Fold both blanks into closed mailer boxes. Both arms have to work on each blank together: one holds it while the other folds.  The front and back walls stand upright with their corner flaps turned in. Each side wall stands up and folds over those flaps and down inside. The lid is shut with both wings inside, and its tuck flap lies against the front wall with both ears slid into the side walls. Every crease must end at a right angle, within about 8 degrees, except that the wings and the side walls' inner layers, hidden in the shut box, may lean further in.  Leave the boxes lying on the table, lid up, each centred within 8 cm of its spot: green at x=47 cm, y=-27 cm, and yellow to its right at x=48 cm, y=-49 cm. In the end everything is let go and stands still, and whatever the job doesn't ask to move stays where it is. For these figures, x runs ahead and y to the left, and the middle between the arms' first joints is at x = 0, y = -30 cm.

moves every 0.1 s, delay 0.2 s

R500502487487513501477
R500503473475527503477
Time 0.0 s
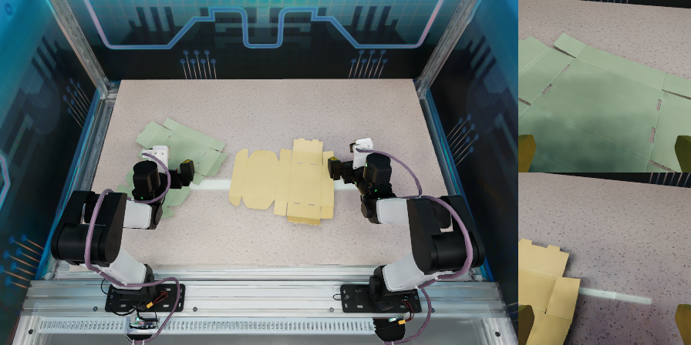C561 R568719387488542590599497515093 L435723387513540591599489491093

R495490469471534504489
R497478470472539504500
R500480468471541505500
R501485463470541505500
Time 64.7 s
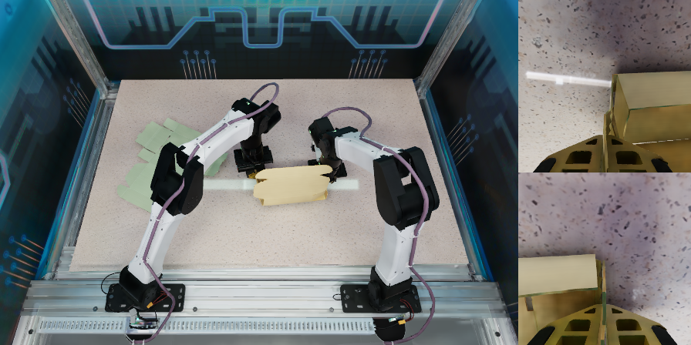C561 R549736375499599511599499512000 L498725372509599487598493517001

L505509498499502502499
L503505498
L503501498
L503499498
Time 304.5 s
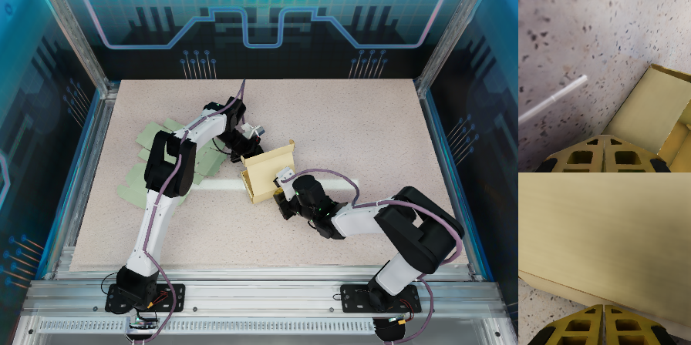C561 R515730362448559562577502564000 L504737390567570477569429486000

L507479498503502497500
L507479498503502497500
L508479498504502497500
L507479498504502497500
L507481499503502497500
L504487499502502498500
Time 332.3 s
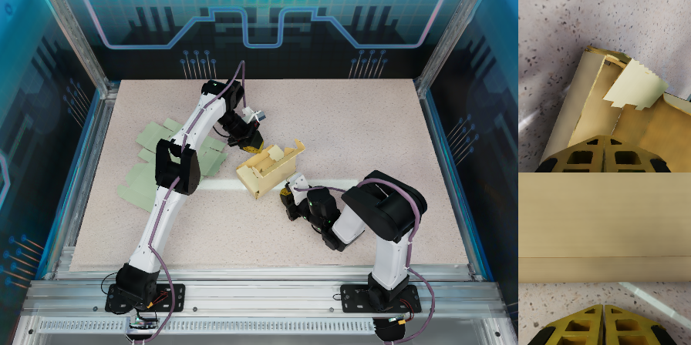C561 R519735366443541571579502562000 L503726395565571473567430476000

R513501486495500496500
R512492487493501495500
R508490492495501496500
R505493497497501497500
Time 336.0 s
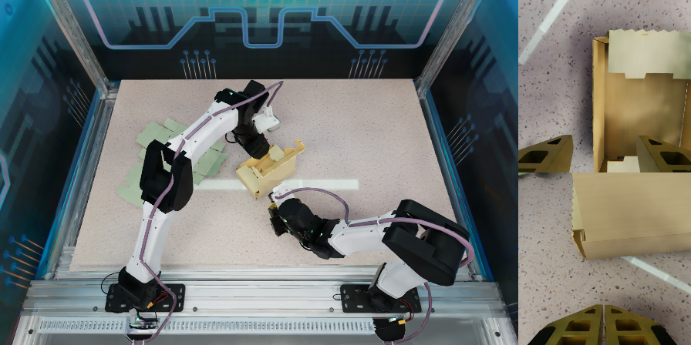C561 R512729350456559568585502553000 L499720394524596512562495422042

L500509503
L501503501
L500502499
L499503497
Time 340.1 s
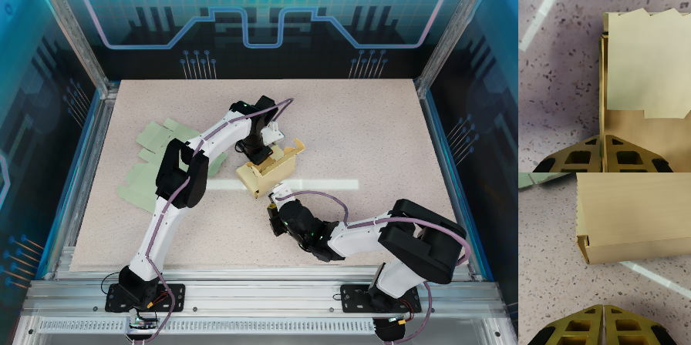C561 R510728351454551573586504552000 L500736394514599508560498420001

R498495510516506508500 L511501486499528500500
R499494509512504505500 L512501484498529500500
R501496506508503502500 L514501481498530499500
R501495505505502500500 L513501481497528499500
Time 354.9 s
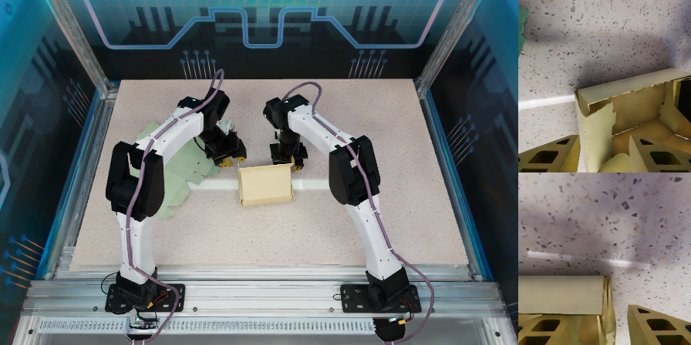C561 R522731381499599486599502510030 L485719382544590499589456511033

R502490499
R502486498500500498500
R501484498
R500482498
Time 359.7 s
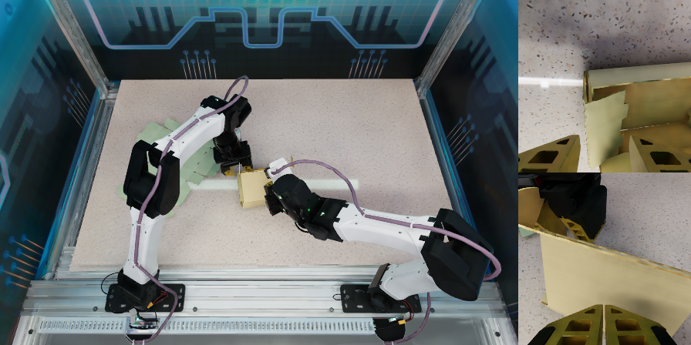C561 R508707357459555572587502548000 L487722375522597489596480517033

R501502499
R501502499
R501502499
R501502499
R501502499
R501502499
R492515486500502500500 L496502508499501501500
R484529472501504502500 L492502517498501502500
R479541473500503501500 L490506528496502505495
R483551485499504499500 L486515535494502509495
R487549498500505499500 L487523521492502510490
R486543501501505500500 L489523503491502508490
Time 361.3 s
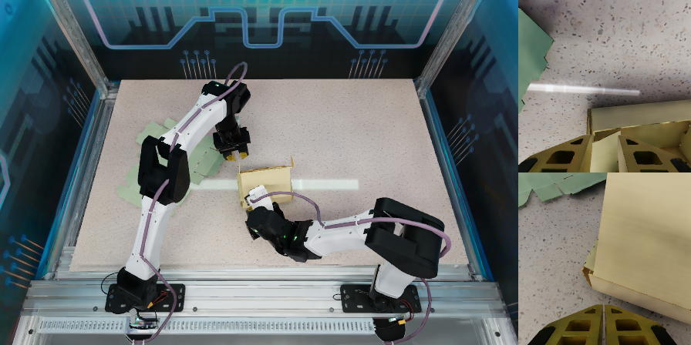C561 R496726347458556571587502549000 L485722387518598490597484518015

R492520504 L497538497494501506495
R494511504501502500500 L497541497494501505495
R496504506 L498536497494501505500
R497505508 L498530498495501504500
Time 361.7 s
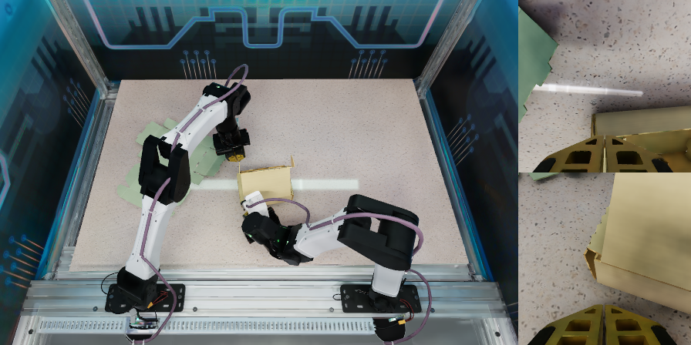C561 R494734347459557571587502548000 L484725387516598490597486518001

R499508510 L499525496496501503500
R500512511 L500523493496501503500
R501512509 L500521491495501503505
R502510508 L501516494496501502500
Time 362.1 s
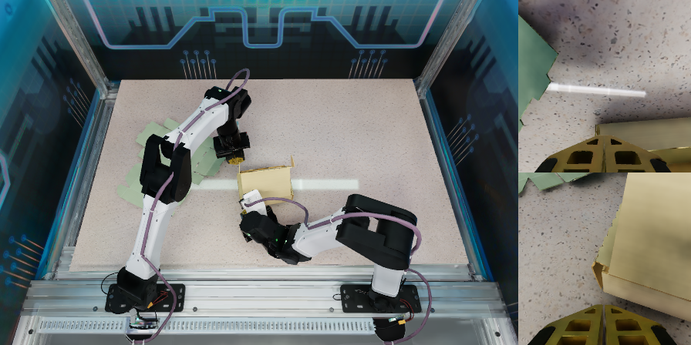C561 R492733348458556572588503548000 L483730386514598488598488518000

R502509506 L502513496497501502500
R502509505 L501513496497501502500
R502509505 L501512496497501502500
R502509505 L501513496497501502500
R502508504 L501512496497501502500
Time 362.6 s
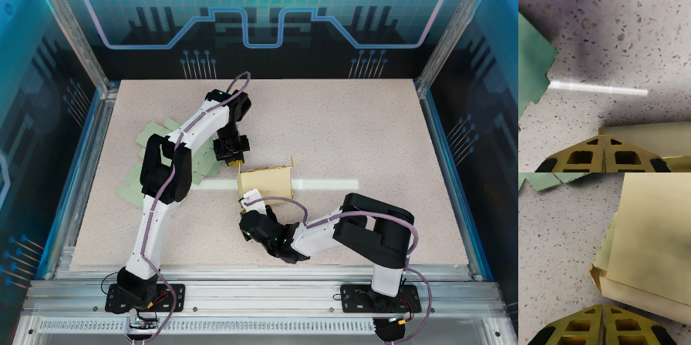C561 R492733349459555572588503548000 L483731385514598487598489518000

R501505502 L500512497497501502500
R500502501 L499511497
L498507499
L499502500
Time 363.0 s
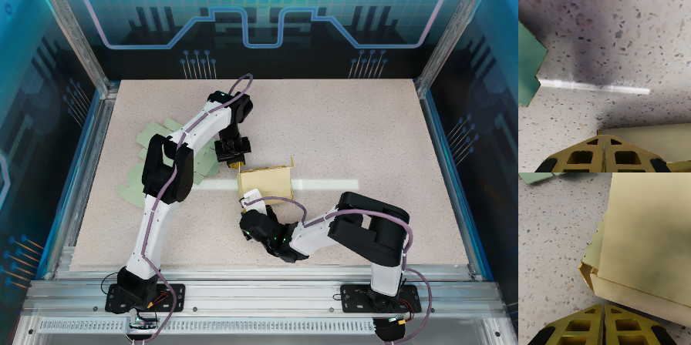C561 R492735350460556573588502547000 L484733385512598485598490517000

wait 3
R499501503 L500500497
R498500506500499500500 L501500494501499499500
R498500506 L501500492
R498500504 L502496493
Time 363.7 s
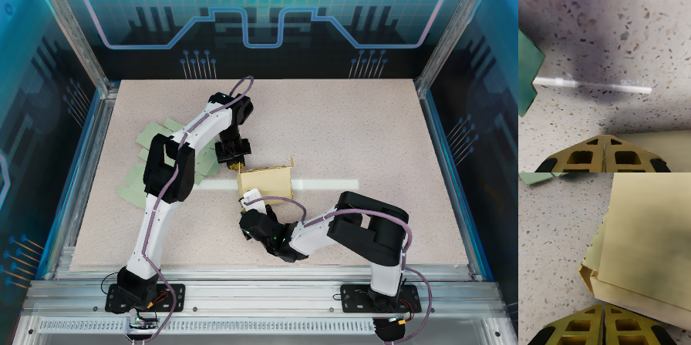C561 R492735351460556573588501547000 L483734384512598484598491517000

R498500501 L505486499504500498500
R498500500 L506482498504500497500
R498500500 L506480497504500497500
R498499500 L507480495504500497500
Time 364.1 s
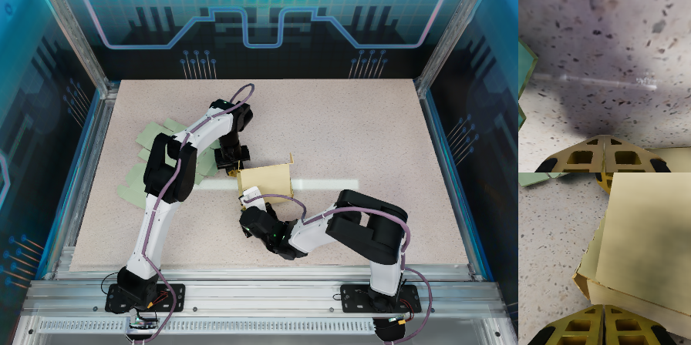C561 R492736352460556573588501547000 L482739382510598481598494517000

R498499500 L506480495504500497500
L506480495503499497500
L506480495502499497500
L505480495502500498500
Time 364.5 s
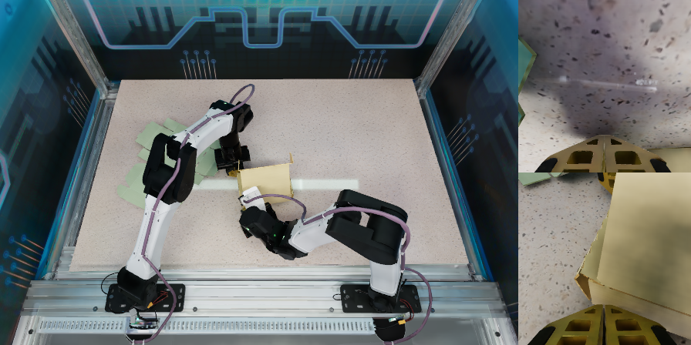C561 R492736352460556572588501548000 L482739382509598483598493517000

L505480495502500497500
L505480495502500497500
L505481496502500498500
L505486497
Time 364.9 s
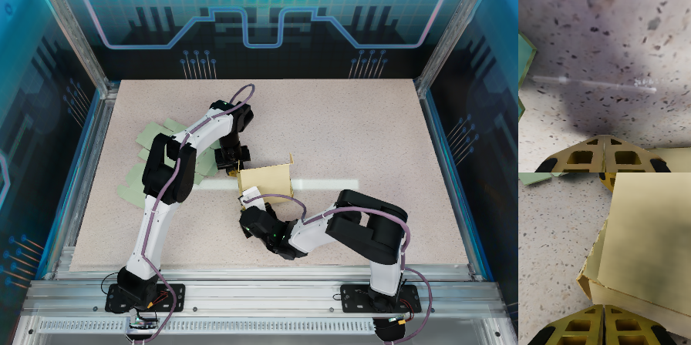C561 R492736352459557572587501548000 L482738381510598484598493517000

L502493497
L499498498
L498500498
L498500498
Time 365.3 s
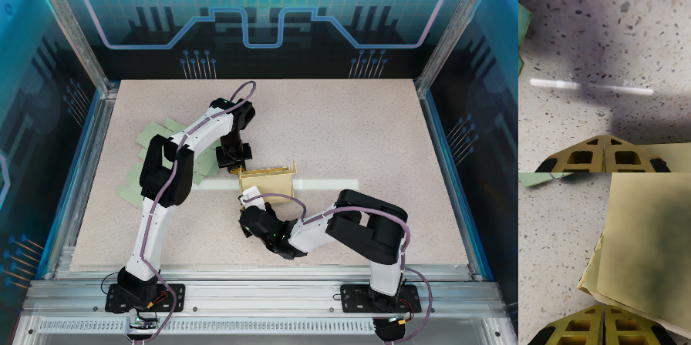C561 R492736352459556572588501548000 L484734381511598487598491516000

L498500498
L499500498
L499500499
L499500499
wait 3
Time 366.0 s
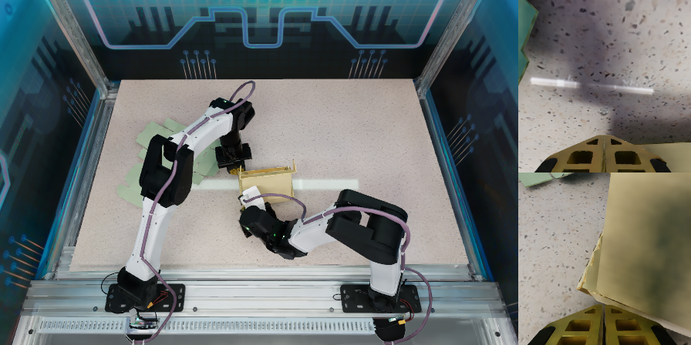C561 R492736352459556572588502548000 L484734381511598486598492517000

hold
L500501502
L500502504
L499502507
R500500500 L499504510
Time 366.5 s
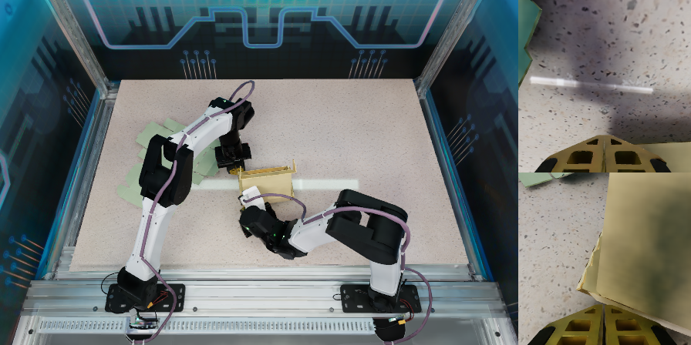C561 R492736352459556572588502548000 L484734381511598485598491517000

R497498494500495500500 L499506511
R495496488500491499500 L498509514
R490493488499488498500 L496511513
R485491488499485499500 L496510512
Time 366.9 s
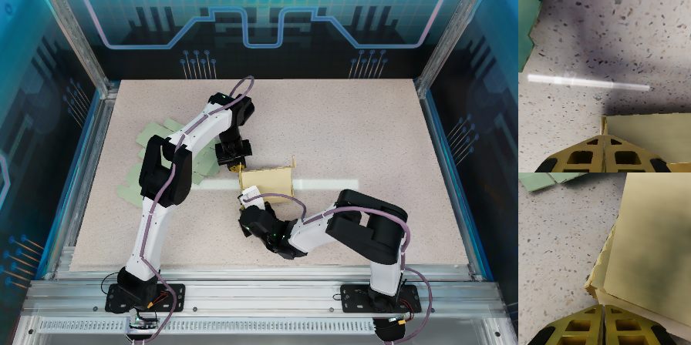C561 R491735352458555572587502549000 L485730381513598485598490517000

R488490490498488500500 L496511511
R490490492499492501500 L497513512
R493490494499494501500 L497516512
R494491495499496501500 L497518512
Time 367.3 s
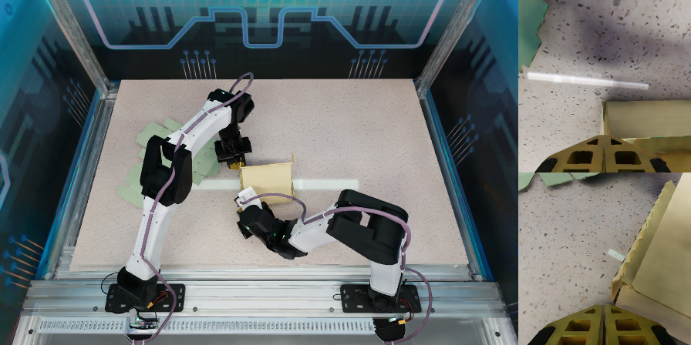C561 R489735351454556569583500556000 L485727381513598484598490518000

R495491495499496501500 L498518513
R495492495498496501500 L498518513
R497494495498497501500 L498515512
R499499495 L498509511504501500500
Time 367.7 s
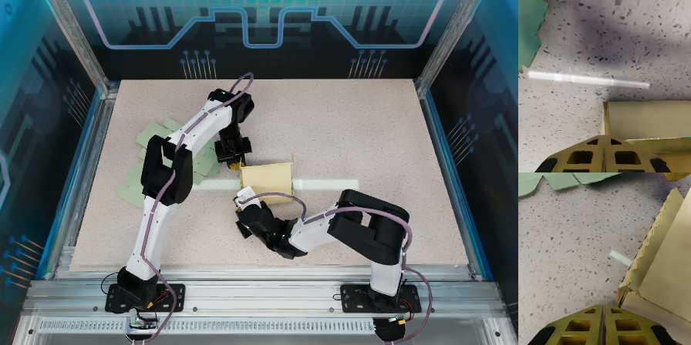C561 R488733351452555568582501557000 L484729381512598482598491518000

R501504496 L499503511505501500500
R502505497 L500501508504500500500
R502503499 L500501504
hold
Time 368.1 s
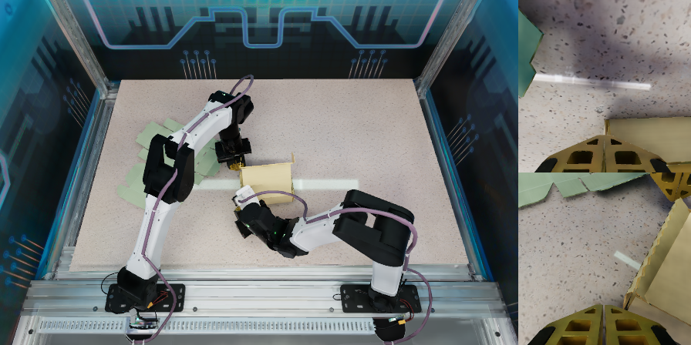C561 R487732350450556566581502559000 L484732384513598484598490517000

hold
hold
hold
L499500498
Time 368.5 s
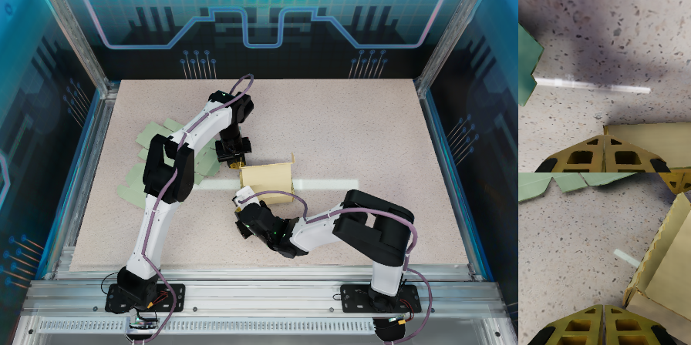C561 R487732350450556566580502559000 L484732385512598485598490517000

L500500498
L500500498
L500500498
L500500498
L500500498
R510493495500506499500 L495495502503502495500
R520487490500512498500 L490490505506503490500
R528477494499513497500 L486483508509503486500
R533475499498512496500 L488468515514503481500
R538478505497511495500 L493460511518503473520
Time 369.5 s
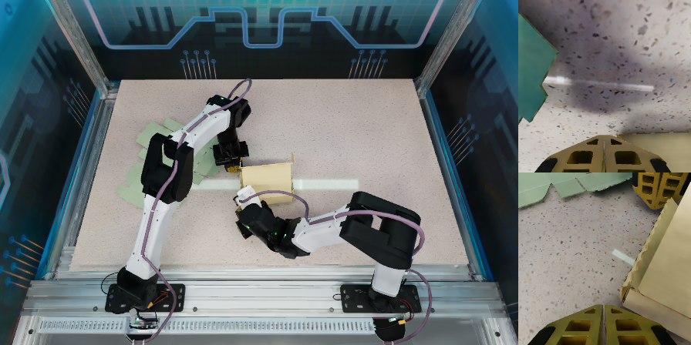C561 R489726348452555568583503556000 L479736383513598483598490517000

R539480508497510494500 L496462502519502468520
R538482518497509493500 L495466493518502465512
R535481525497508494500 L496468494519501464500
R532479532497507495500 L504470492518501466514
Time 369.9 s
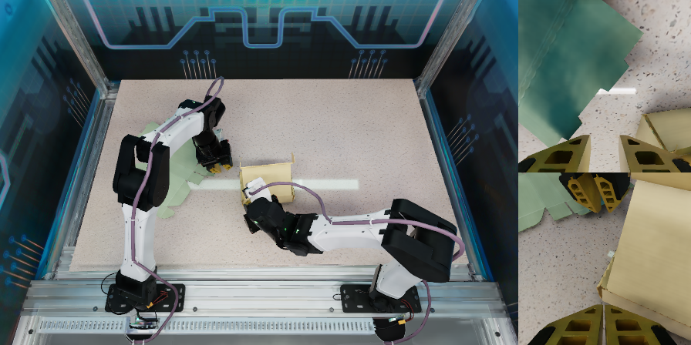C561 R496716349456556571586504551000 L472731381530595492594471518019

R527476532497504496500 L512471487517502469514
R517484520498501497500 L516472482516502472508
R507493508498499497500 L515474478515502474500
R501503498498497497500 L513475489513502480500
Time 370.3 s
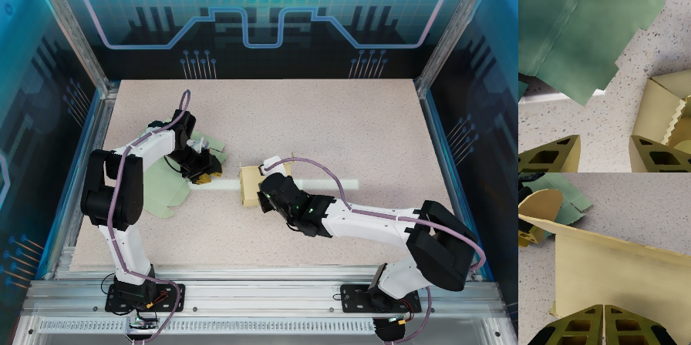C561 R506707360464557574591503541000 L468729372553585501583448519033

R500504497498498497500 L511476502511502485500
R499502499499498498500 L511477511510502489500
L509480509508502491500
L508481507507501492500
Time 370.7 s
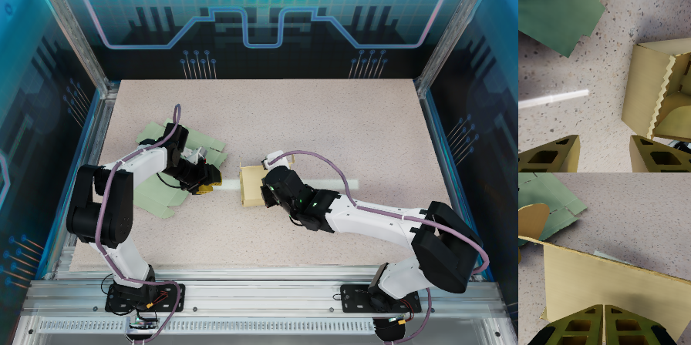C561 R507706361465558573591503541000 L470727366564577505576437516033

L507482506507501492500
L506484505506501493500
L504489502504501496500
L502496500
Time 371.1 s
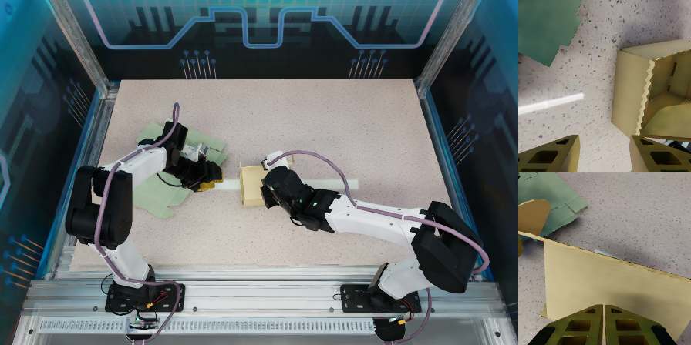C561 R507707361465559573591502542000 L472723368568573509572432512033

hold
hold
hold
hold
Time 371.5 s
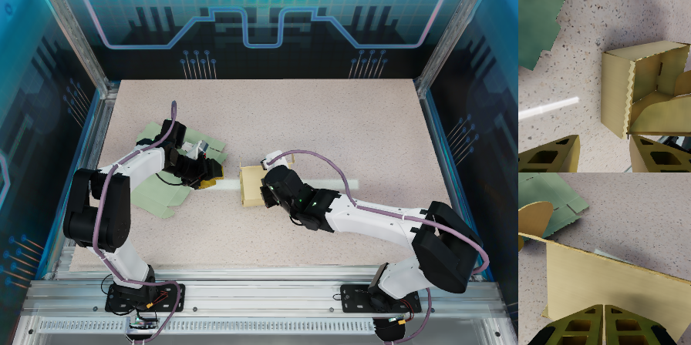C561 R507706361464559573590502543000 L472722368569572510571430511033

hold
R518506493488501503500
R537511485477502507500
R553510482470504511500
R558509478467505513500
R551522481461500515520
R543534486455496516520
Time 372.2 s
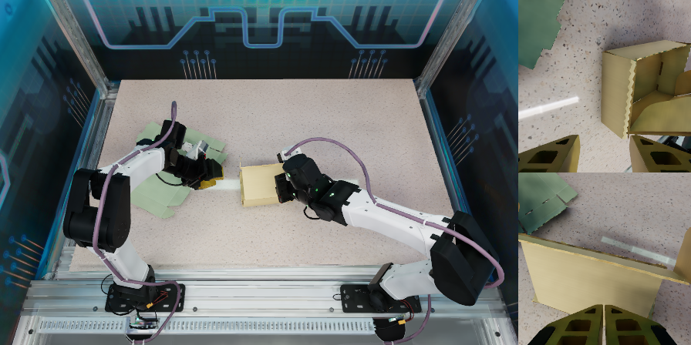C561 R521703361462567563591518536000 L472722368569572509571430511033

R538535494453494518512
R530527499454492521500
R514521503460489522507
R501519504465487522507
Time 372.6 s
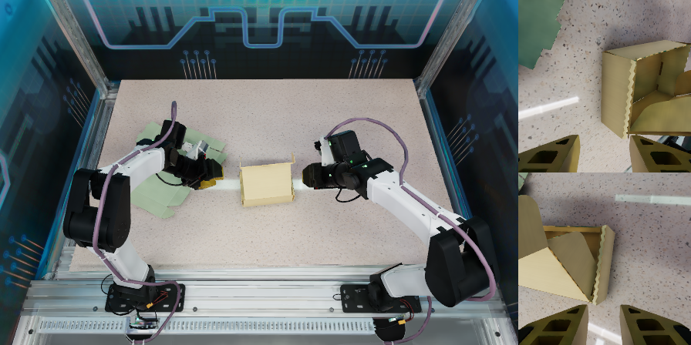C561 R539712367453581534588543517020 L472722368569572509571430511033

R493519508469487521500
R493518513471488520500
R495511504479492515500
R497505490485495510500
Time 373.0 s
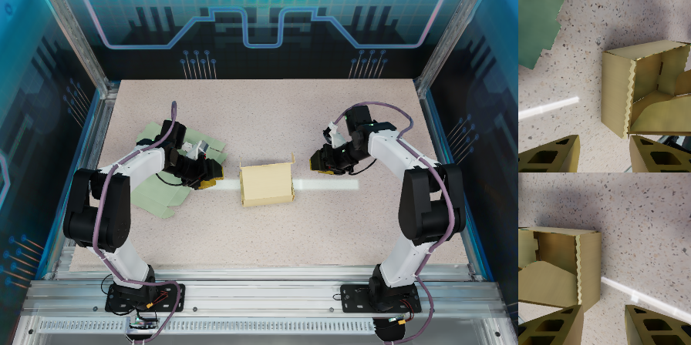C561 R541718378438578506578562510026 L472722368569572509571430511033

R495499477488497507500
R495498481490498506500
R495499485492499505500
R496500487493499504500
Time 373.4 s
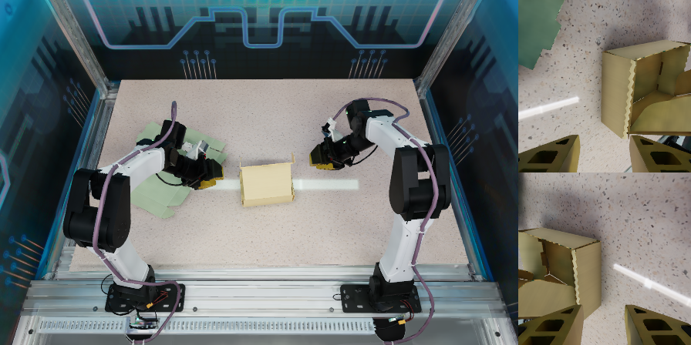C561 R541719379433575499574566508026 L472722368569572509571430511033

R497501489494499503500
R499502492495500502500
R499503494497500501500
R500504497
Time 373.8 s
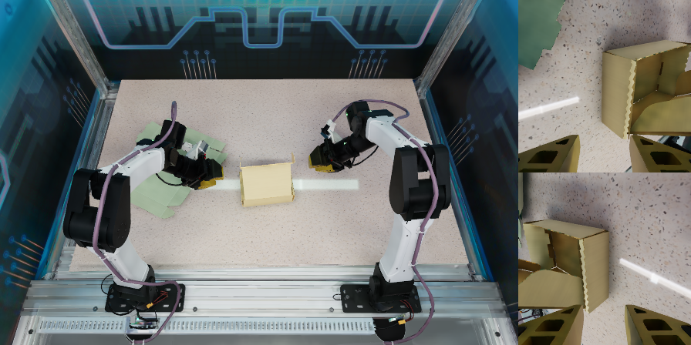C561 R540718377431572496572569506026 L472722368569572510571430511033

R501505498
R501505498
R501504498
R501504498
R501504498
R501503499
R501502500
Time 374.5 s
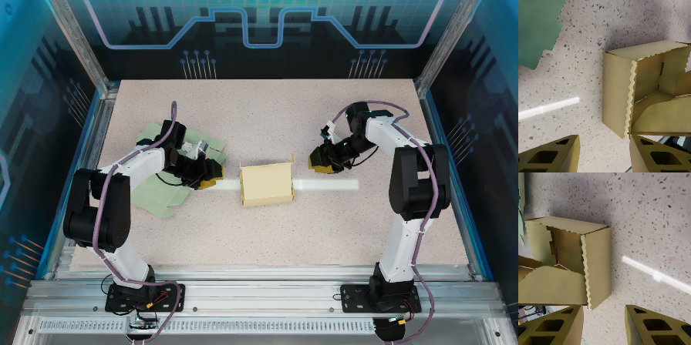C561 R540719376430572494571570505026 L472722368569572510571431511033

hold
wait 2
L501501505493502508500
L503501510487505516500
L506499521484507521500
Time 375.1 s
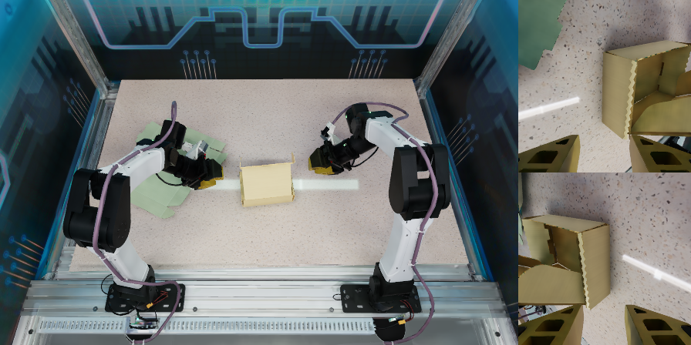C561 R540719376430572494572570504026 L472722368568572509572431511033

L508502523483508523500
L507510511479507525500
L506516503477505526500
L508518499476505527500
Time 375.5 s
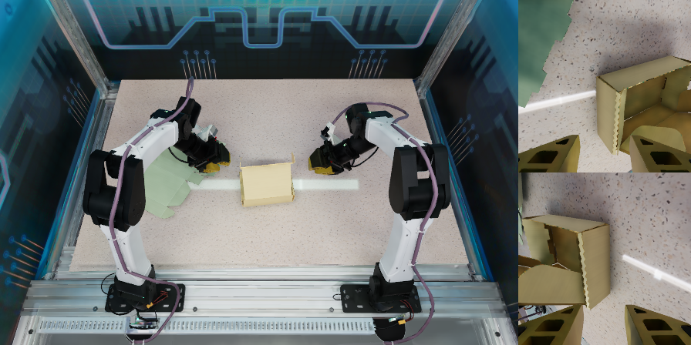C561 R540719376430572494572570504026 L476719380554584498584447511033

L509518499476504527500
L508517494479501524500
L505516485482499522500
L503515477483498520500
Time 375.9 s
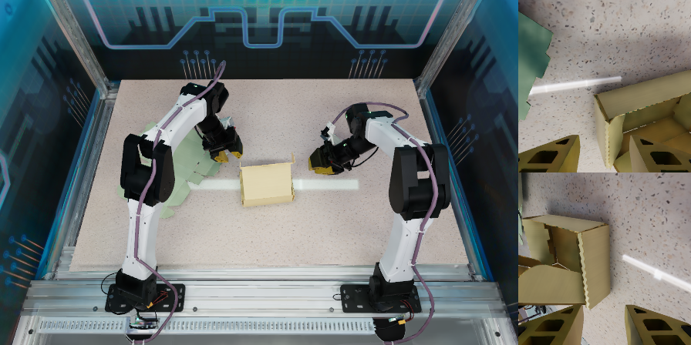C561 R540719376430572494572570504026 L482721386537592485593464509033

L505514479485498519500
L503514484488497514500
L498514487489497511500
L492512488490497509500
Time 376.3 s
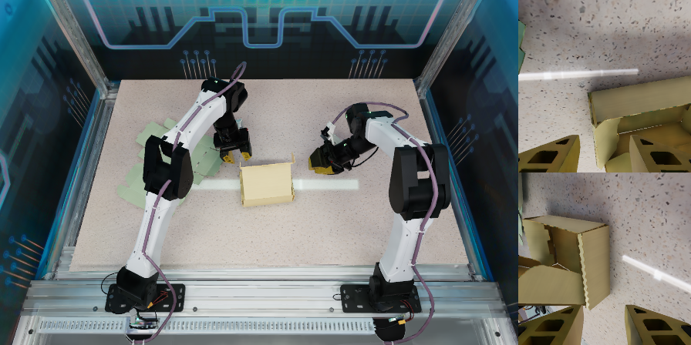C561 R540719376430572494571570504026 L488722384523595478597479510033

L492511490491497508500
L492511490491497507500
L493511491491497507500
L493512490491497507500
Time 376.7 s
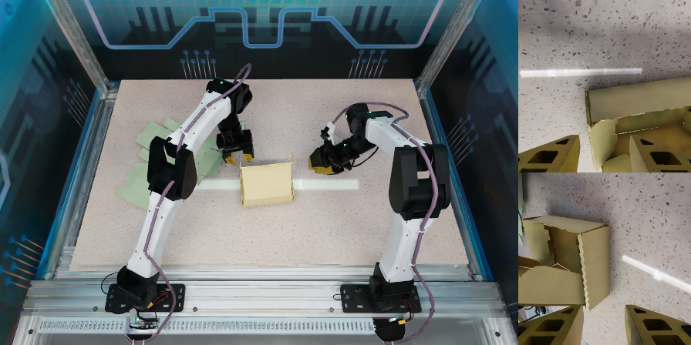C561 R540719376430572494571570504026 L487722383521595477598481510033

L493512491491497506500
L492510489491498506500
L493505488492499505500
L493498487493499504500
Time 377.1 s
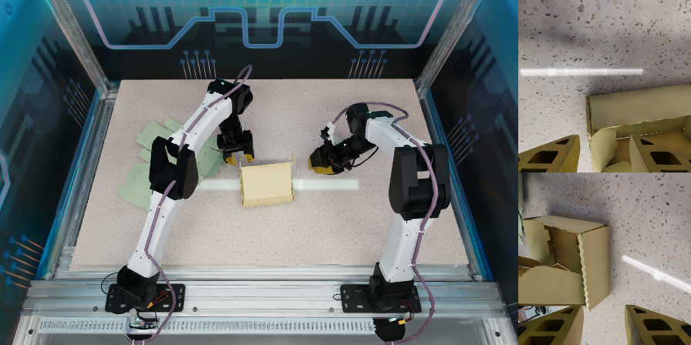C561 R540719376430572494572570504026 L487726384520595475598483512033

L493495488494500503500
L493496487493500503500
L493496486493500503500
L494496486493500503500
